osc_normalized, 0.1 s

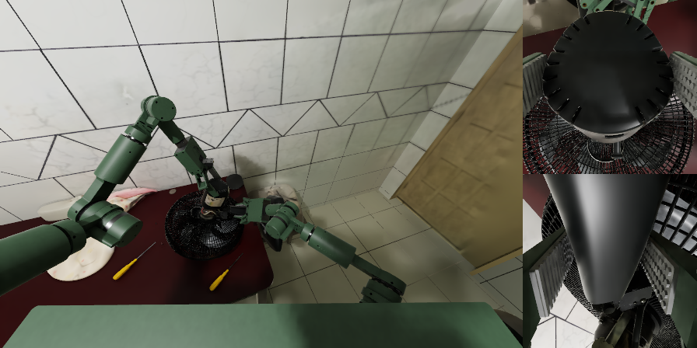R 618 113 138, 45 62 -64, -86 10 -51, 47. L 594 173 331, 0 -35 -94, -100 -6 2, 80. Base. Camera 110 0 846, 74 0 -68, -1 -100 0

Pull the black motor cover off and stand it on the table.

[0.000, 0.000, 0.000, 0.000, 0.000, 0.000, 0.96, 0.002, -0.016, 0.034, 0.000, 0.000, 0.000, -0.40, 0.000, 0.000, 0.000]
